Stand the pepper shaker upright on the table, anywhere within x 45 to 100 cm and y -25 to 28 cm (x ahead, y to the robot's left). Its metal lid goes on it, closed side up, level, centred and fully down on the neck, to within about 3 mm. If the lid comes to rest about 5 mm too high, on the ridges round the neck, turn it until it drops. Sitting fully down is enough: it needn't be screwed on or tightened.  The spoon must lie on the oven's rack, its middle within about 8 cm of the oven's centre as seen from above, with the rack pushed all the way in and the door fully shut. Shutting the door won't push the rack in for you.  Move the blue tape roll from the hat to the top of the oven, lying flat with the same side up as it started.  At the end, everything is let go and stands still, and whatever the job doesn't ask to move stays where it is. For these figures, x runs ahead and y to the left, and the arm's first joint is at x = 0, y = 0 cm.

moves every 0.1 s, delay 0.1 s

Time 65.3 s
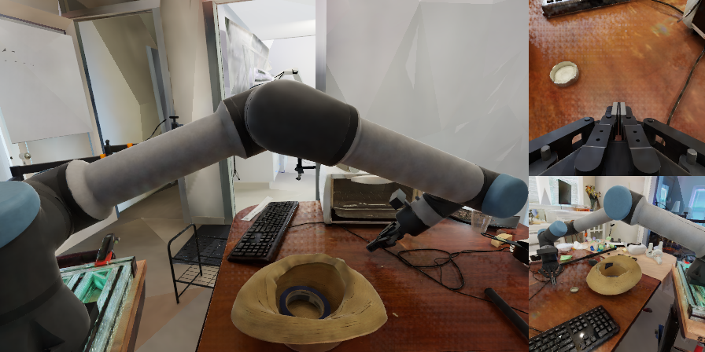C516 R571607421438573530550507586002

R458492470509474512499
R465492474509478511499
R473492480507483509499
R481494485506488507499
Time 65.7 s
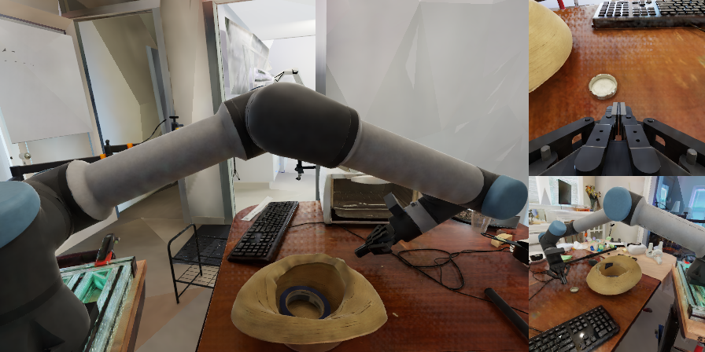C516 R559606413425564518527504596002

R488496491504492504499
R493498495502496503499
R497499497
R498500499
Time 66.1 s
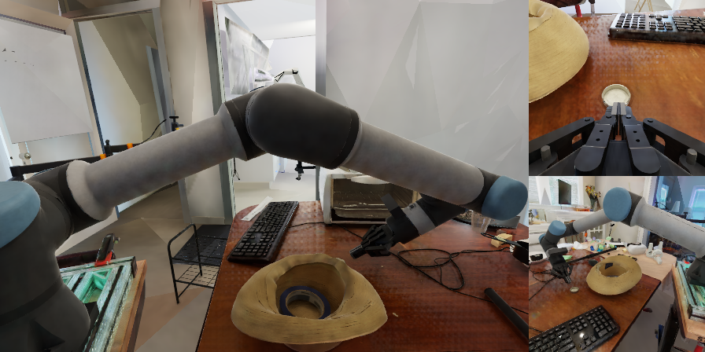C516 R555604410420559513517500599002

hold
hold
hold
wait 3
R495502500501500503540
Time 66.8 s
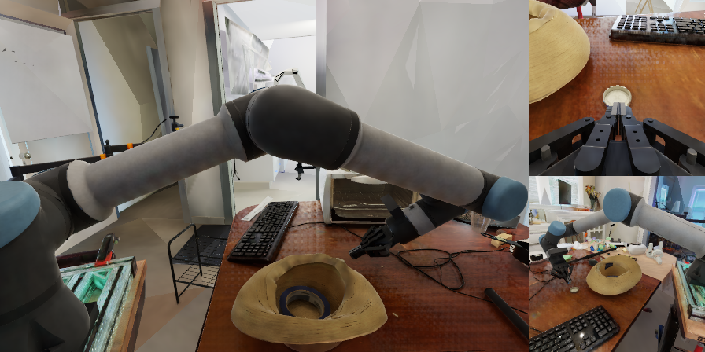C516 R554604410420558513517500599002

R491504500501500507540
R489504500502500508540
R487505500502500509540
R487505500502500510540
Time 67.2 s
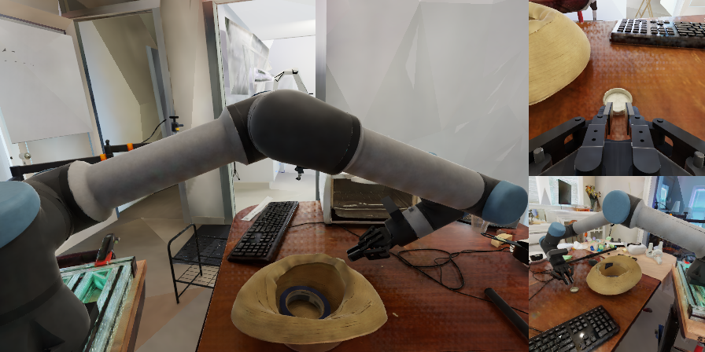C516 R553605410418555513516500599016

R487505500502500509530
R489504500501500508518
R490504501501500506518
R490504501501500505505
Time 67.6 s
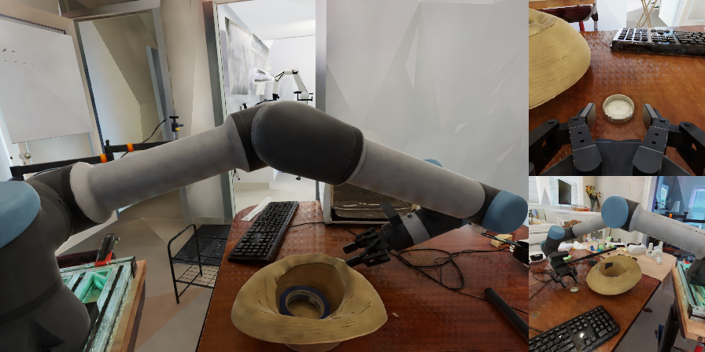C516 R549606410413548514516500599058

R491504501501500504500
R491504501
R491504501
R491504501
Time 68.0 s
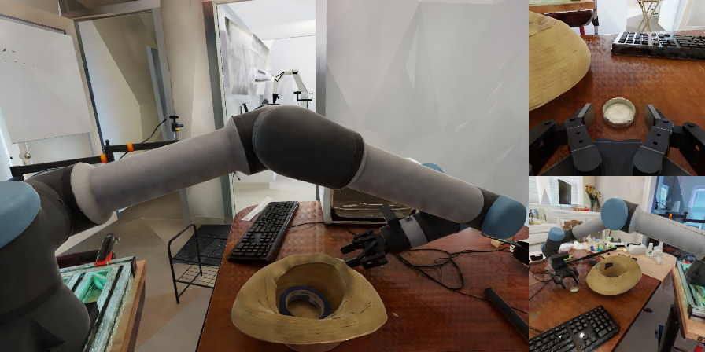C516 R548607410412545514516500599060

R493503501
R494502501
R495500502
R496500502
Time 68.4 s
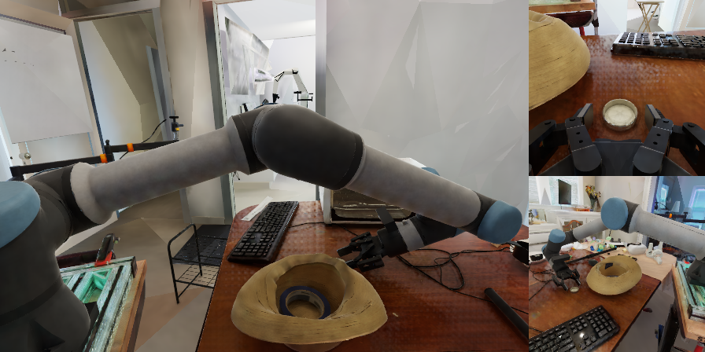C516 R545609410411544514516500599060

R496499502
R496499502
R496499501
R497498501
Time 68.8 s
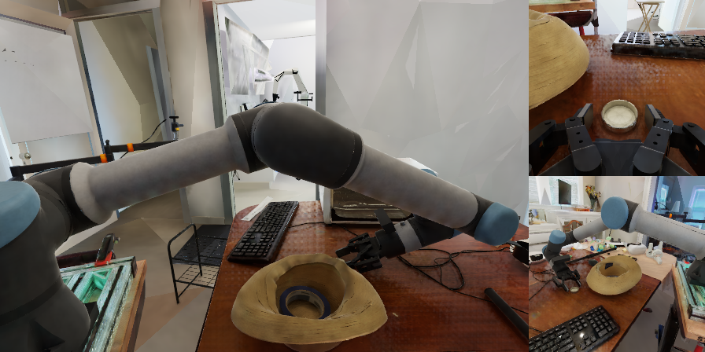C516 R544610410411544514516500599060

R497498501
R497498501
R497498501500500500500
R497498502
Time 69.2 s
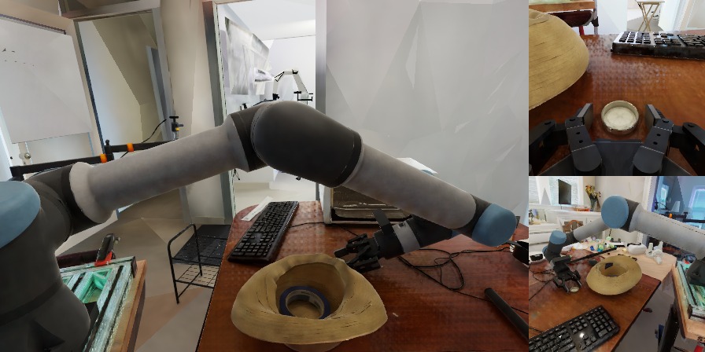C516 R543610410411544514516500599060

R497498502
R497498502
R497498501
R498498501
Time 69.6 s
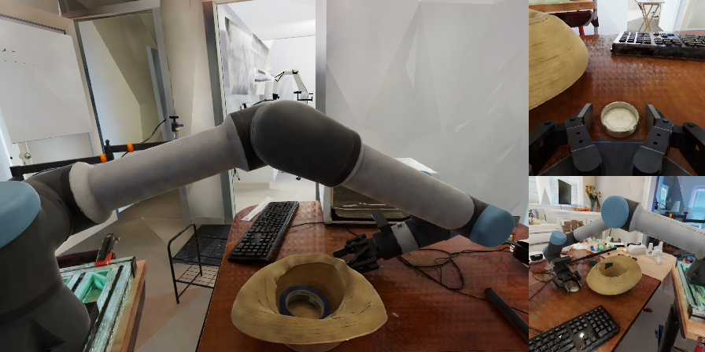C516 R543611410411543514516500599060

R499497501
R499497501
R500497501
R500496501
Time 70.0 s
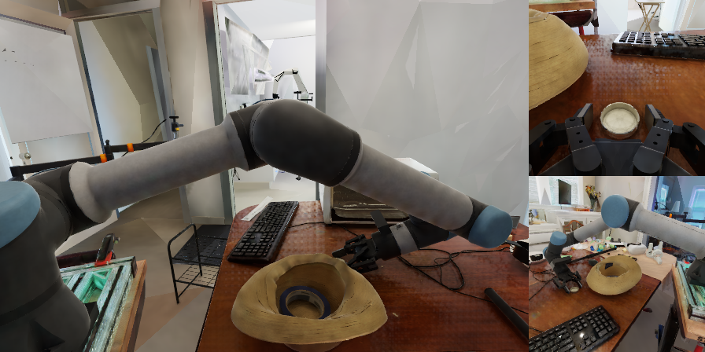C516 R542611410411543514516500599060

R500496501
R501497501
hold
hold
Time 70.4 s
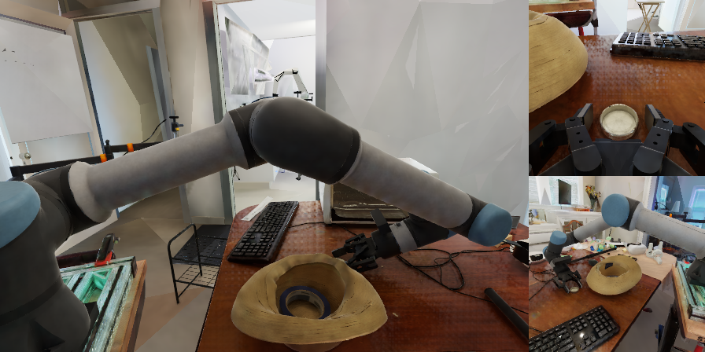C516 R542610411411544514516500599060

hold
hold
R500500500500500500460
R500501500500500500460
R500501500500500500460
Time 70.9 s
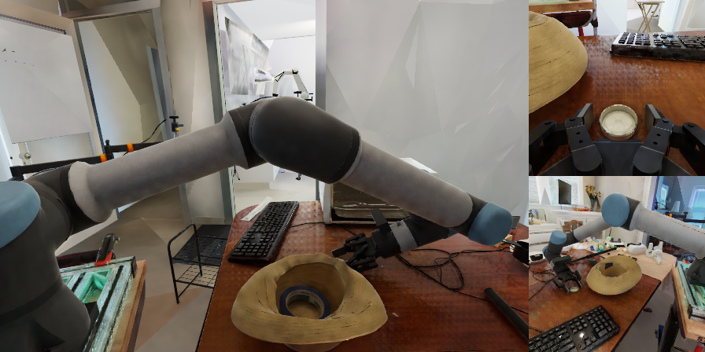C516 R542610411411544514516500599060

hold
R500501500500500500460
R500501500500500500460
R500501499500500500460
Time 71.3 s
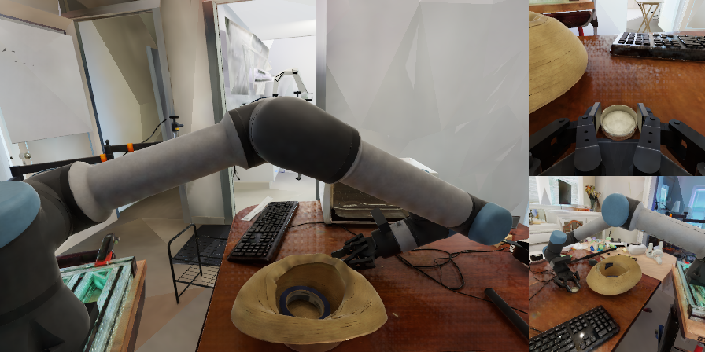C516 R542610411411544514516500599041

R500501499500500501460
hold
hold
hold
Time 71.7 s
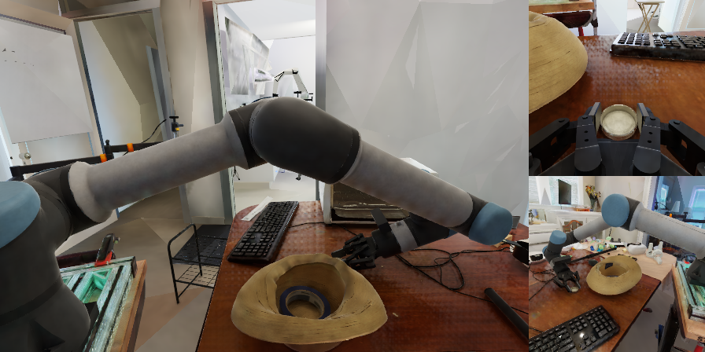C516 R542610411411544514516500599041

hold
R500495501500501500490
R500489502500502499490
R500488502
R502486506499505498490
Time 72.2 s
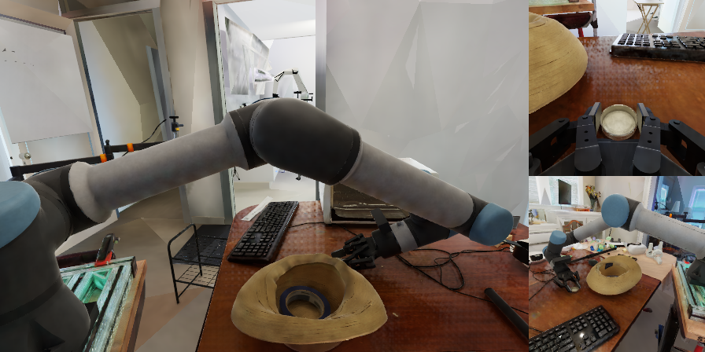C516 R542609411411543515516500599041

R503486510499508497490
R504487513499510497490
R505488515499511497490
R505489515499512497490
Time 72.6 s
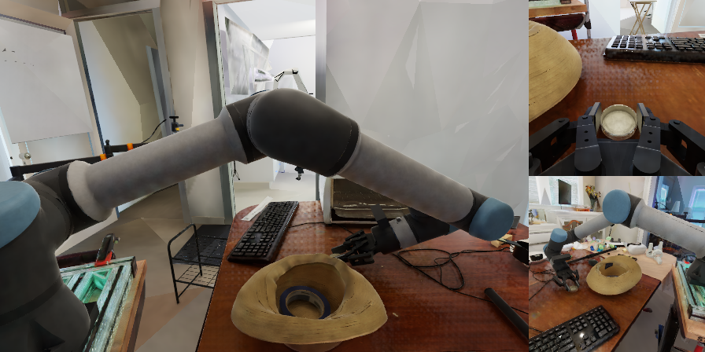C516 R543607413413545519521501598041

R505490514499511497490
R505491513500511497490
R505492511500509497490
R504493508481517504490
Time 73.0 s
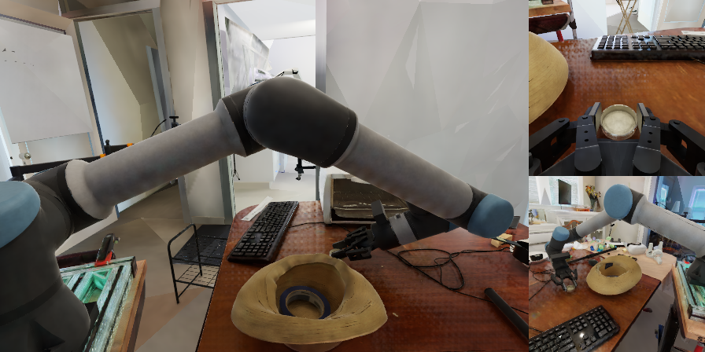C516 R543606416415546526529501596041

R502494505462525511490
R501495503445534518490
R501495502434540523490
R501496501428543525490
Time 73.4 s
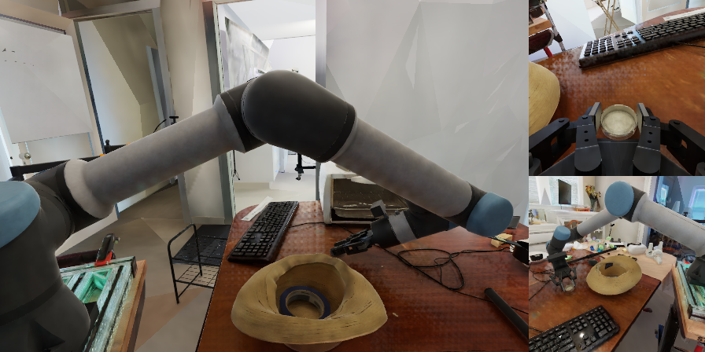C516 R544605418417548530546527585041

R501496501425544527490
R501496500423545528490
R501496500422546528490
R501496500420547529490
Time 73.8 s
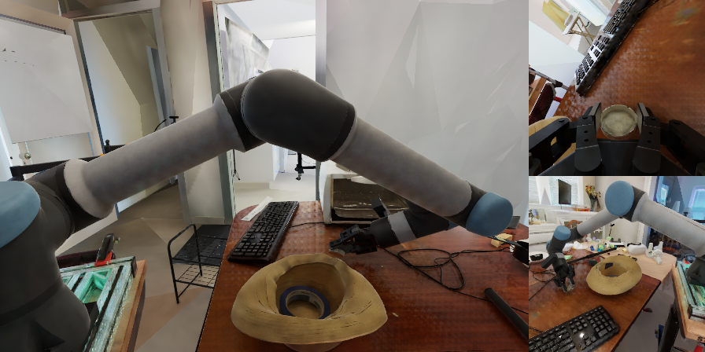C516 R544605418418548530557570544041

R501497500418548529490
R501497500416549530490
R501497500414551531490
R501497500412552531490
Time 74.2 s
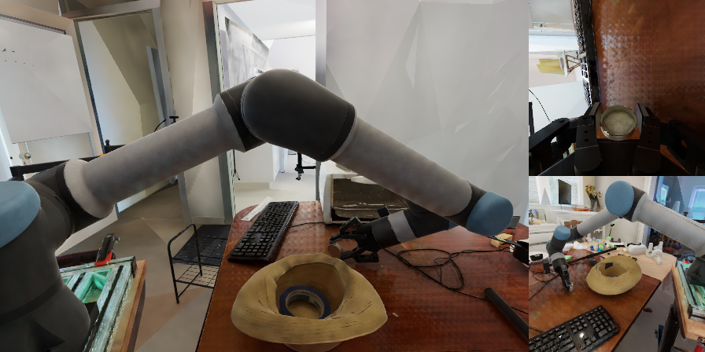C516 R544605418418548530539587470041

R501497500411553532490
R501497500409554533490
R500497500407555534490
R500499500424545528490
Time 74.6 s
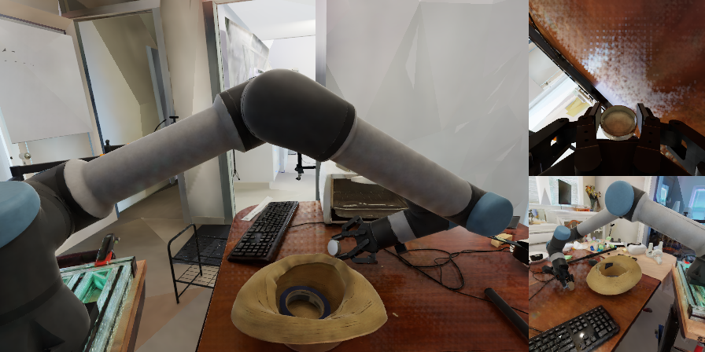C516 R544605418418548530504558419041

R500501501440535521490
R500503501457525515490
R500505501473516509490
R500506500486509505490
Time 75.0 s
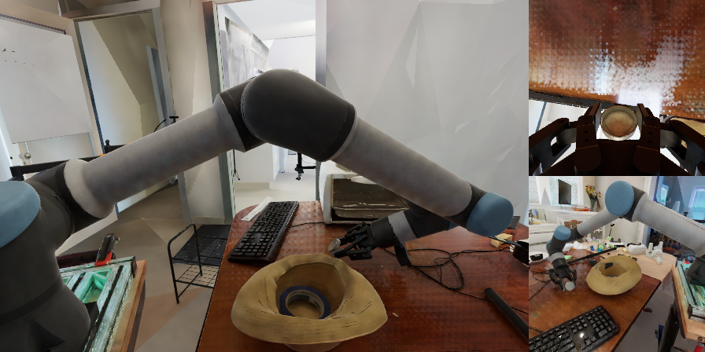C516 R544605418418548530471510405041

R500506500493504502490
R499506500497502501490
R499505500
R499505500
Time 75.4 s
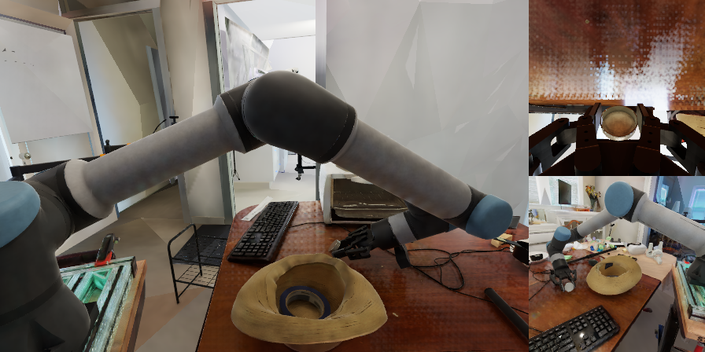C516 R545606418418549530465500406041

R499505500
R499505500
R499505500
R499505500
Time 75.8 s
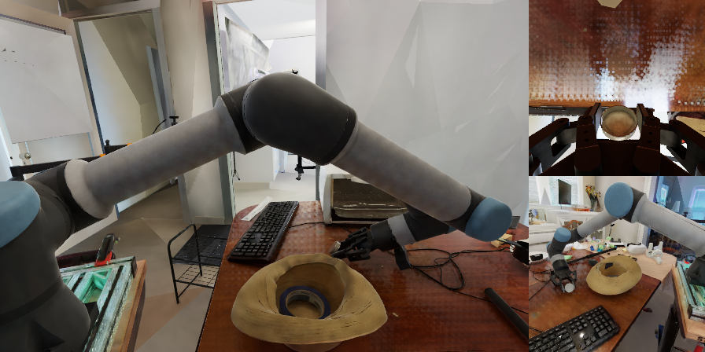C516 R545607418418549530465500406041

R500505500
R500504500
R500504500
R500504501
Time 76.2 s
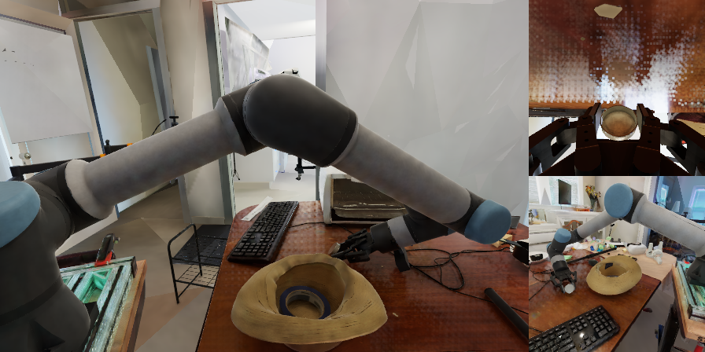C516 R544608418418548530465500406041

R500504501
R500504501
R500503501
R500502500
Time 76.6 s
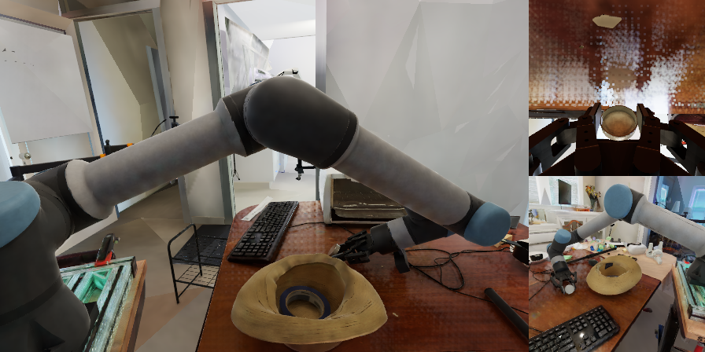C516 R544609418418548530465500406041

hold
hold
R500500501500500500530
R500500500500500500530
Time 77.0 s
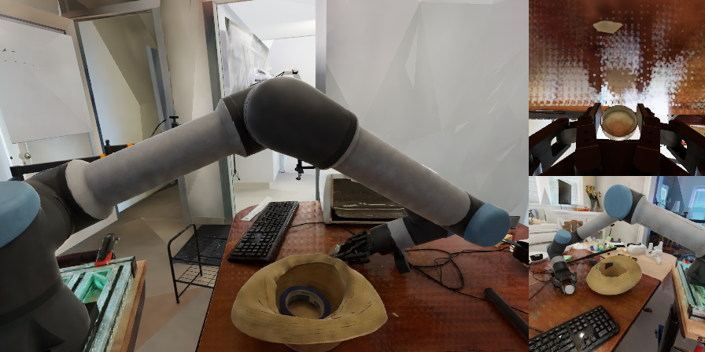C516 R544610418418549530465500406041

R500500500500500500530
R500500500500500500530
R500500500500500500522
R500500500500500500508
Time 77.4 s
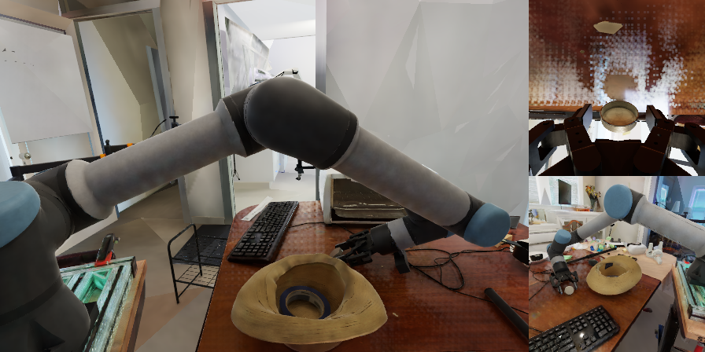C516 R544610418418549531465500406066

hold
hold
hold
hold
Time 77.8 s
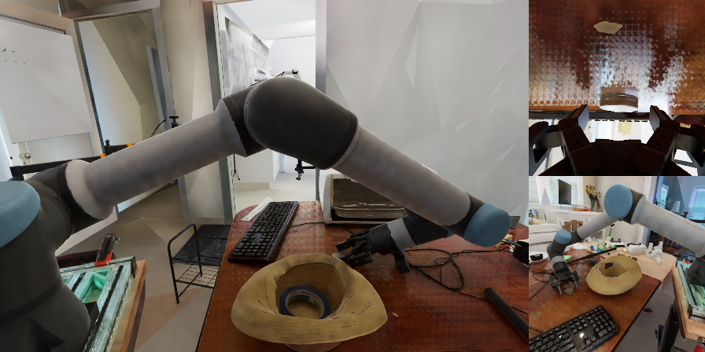C516 R544610418418549531465500406070

hold
hold
hold
R500499500
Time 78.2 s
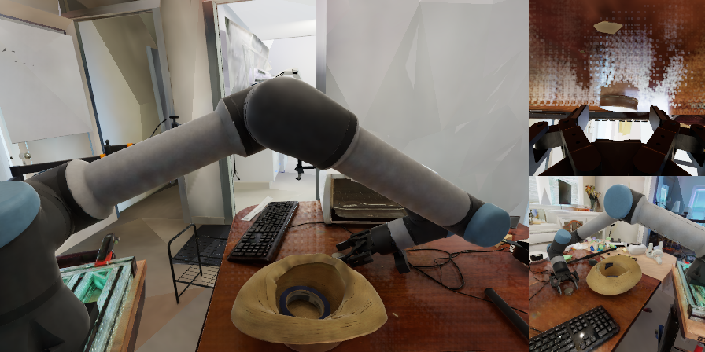C516 R544610418418549531465500406070

R500498500
R500492500
R500487500
R500481500
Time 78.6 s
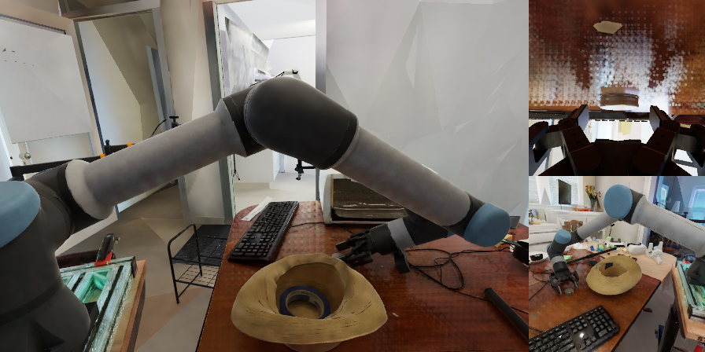C516 R544610418418549531465500406070

R500477500
R500475500
R500474500
R501479500
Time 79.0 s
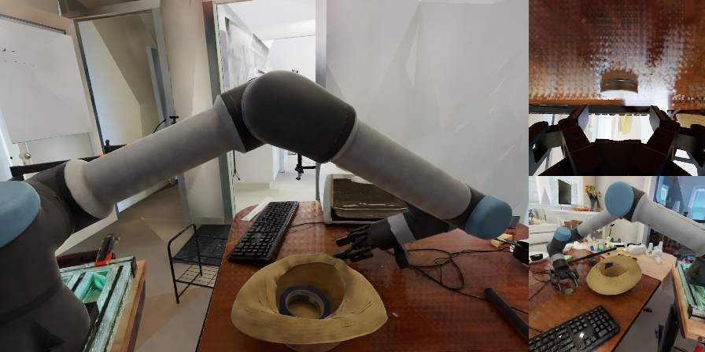C516 R544606418418548530465500406070

R501484501
R501489501
R501492500
R501494500
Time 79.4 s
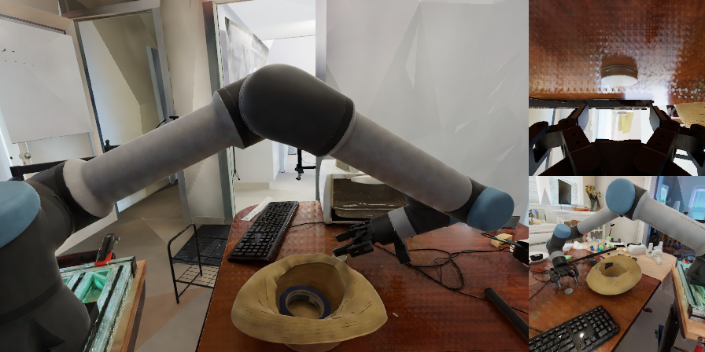C516 R544602418418548531465500406070

R501495500
R501496500
R500497500
hold
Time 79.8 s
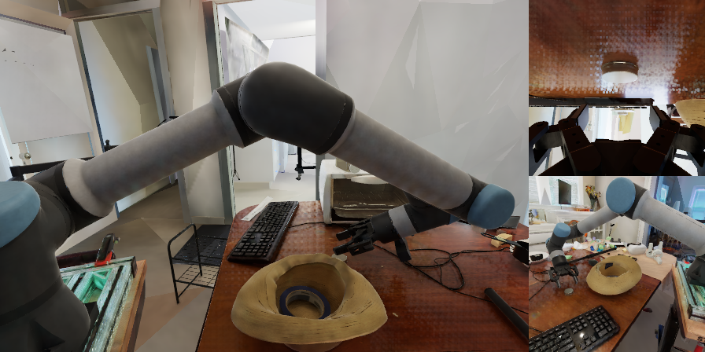C516 R544601418418549531465500406070

hold
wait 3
R502499502502499499500
R507491507506498494500
R514480515514496488500
